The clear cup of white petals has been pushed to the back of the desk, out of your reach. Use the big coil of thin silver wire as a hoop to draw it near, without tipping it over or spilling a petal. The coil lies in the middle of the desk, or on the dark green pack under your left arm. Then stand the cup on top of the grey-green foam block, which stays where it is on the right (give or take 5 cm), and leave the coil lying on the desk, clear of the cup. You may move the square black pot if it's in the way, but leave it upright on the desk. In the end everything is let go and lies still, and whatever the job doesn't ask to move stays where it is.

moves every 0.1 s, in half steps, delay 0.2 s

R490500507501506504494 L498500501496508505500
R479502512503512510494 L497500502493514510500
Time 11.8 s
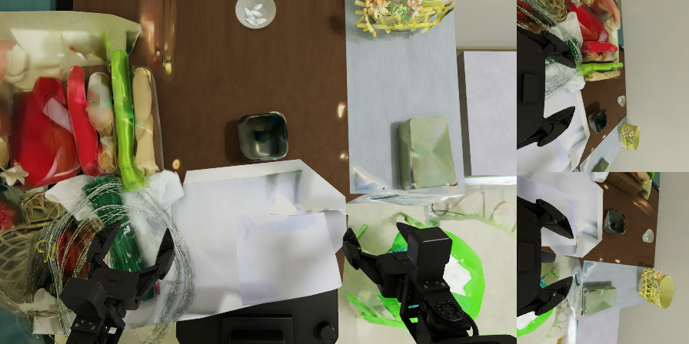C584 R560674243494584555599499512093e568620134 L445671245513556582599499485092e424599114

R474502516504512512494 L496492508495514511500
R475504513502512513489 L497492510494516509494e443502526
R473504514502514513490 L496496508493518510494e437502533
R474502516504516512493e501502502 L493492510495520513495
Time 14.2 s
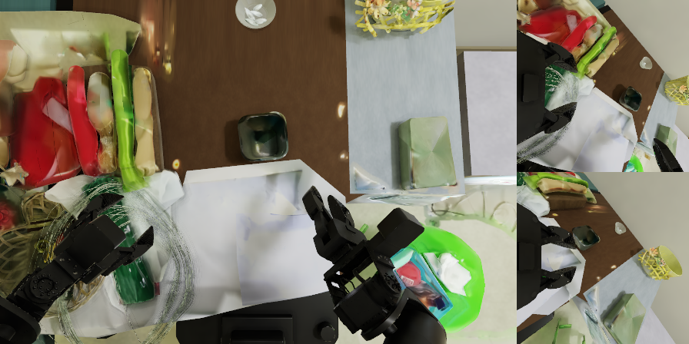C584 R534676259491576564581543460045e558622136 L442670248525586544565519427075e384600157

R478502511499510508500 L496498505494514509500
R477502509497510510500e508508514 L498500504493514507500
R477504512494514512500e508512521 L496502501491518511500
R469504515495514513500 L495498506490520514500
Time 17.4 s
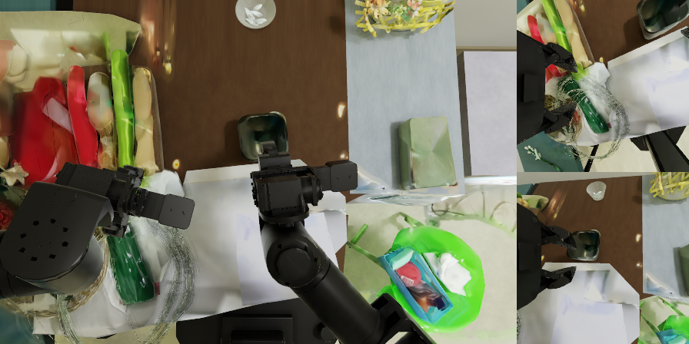C584 R506686275493595529510530405045e556632187 L436673252483598493477489403075e387576221

R498504504498498497500 L496510498
R501508502495500496500 L497510500
R498508501e518490539 L499512498
R497506502496500498500e524488544 L498512497
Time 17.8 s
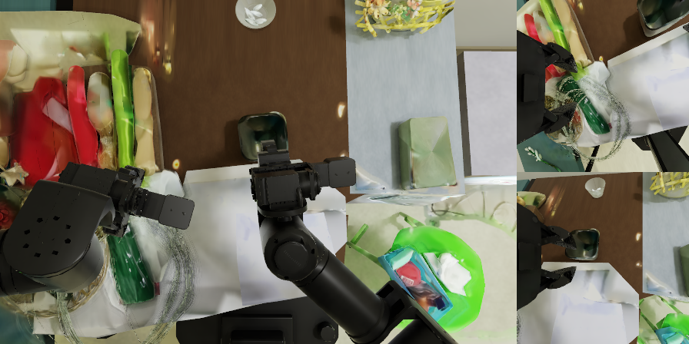C584 R506688276494596526511527404045e559631192 L435675252483598493476489404075e387577221

R503504508497498495500 L499512496
R501504504 L499512498
R501508502496500498500 L499512498
R498508501495500496500e511486536 L499510498
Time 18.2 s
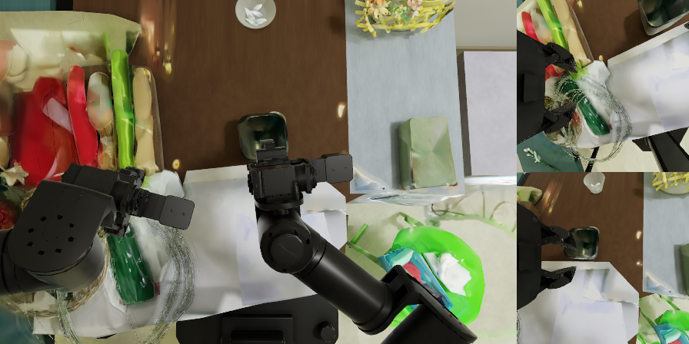C584 R506689276496597523511524403045e561630198 L435677252483598493475489404075e387577221

R498506504e517484544 L500510497
R503500508499496496500 L500508497
L500504497
hold
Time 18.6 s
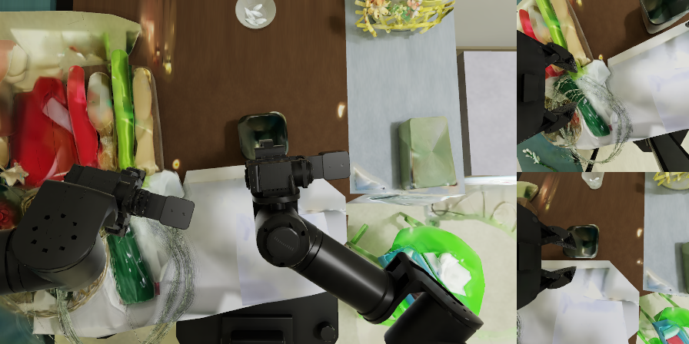C584 R506690276497598520511520403045e562628203 L435679251482598493475489404075e387578221

hold
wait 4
R500504500 L500504500
R498506501 L500508500
R498508501 L499510498500502500500
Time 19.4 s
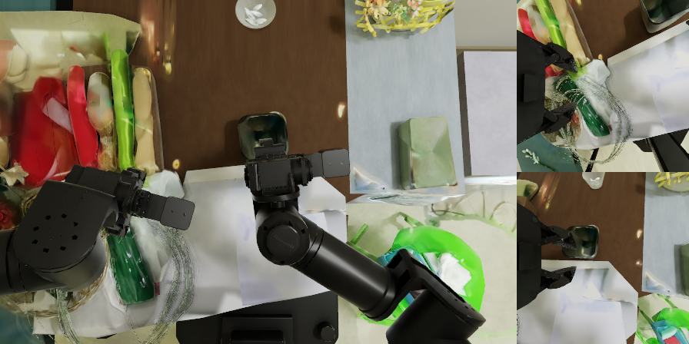C584 R506690276498598520512520403045e563627205 L435679251483598493475489404075e387578221

R498506501501502502500e512488523 L499510498
R498506501e517486530 L499510498
R500502507 L497510500500502503500
R496502505 L499510498
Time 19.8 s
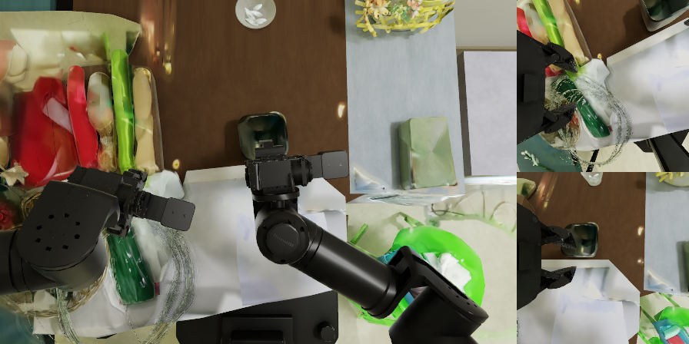C584 R506692276497598519510519402045e564627206 L435681251483598493474489404075e387579221

R498506501 L499510498
R497506502e507488524 L499510498500502500500
R496506501e510484527 L499510498
R502502506 L499510498
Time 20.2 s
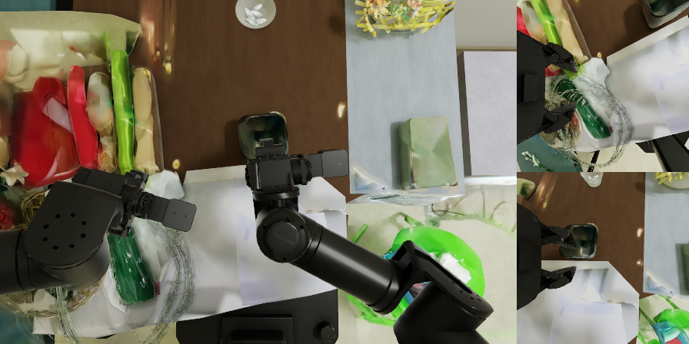C584 R506693277497598520511520403045e565625208 L434683251482598493474488404075e388580221

R498502504 L497510500501502502500
R500504503 L499510498501504502494
R500506503e505488521 L499510498500502500494
R498504501500502500500e506484525 L499510498500502500495
